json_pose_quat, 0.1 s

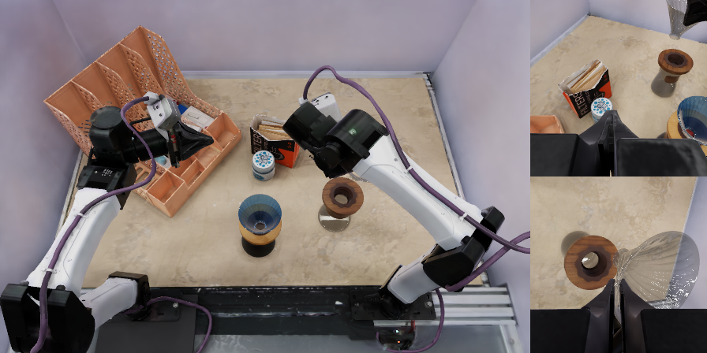R 251 -170 273, 59 -26 -76, 16 -89 43, 4. L 291 125 304, 40 -91 -10, -91 -41 2, 0. Camera -165 6 966, 48 0 -88, 0 -100 0
{"right": {"position": [0.251, -0.170, 0.273], "rotation": [0.188, 0.928, 0.146, 0.288], "gripper": 0.004}, "left": {"position": [0.291, 0.125, 0.304], "rotation": [0.372, 0.626, -0.398, 0.558], "gripper": 0.000}}

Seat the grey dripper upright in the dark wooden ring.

{"right": {"position": [0.218, -0.145, 0.255], "rotation": [0.208, 0.923, 0.179, 0.271], "gripper": 0.000}, "left": {"position": [0.300, 0.127, 0.295], "rotation": [0.390, 0.603, -0.401, 0.569]}}
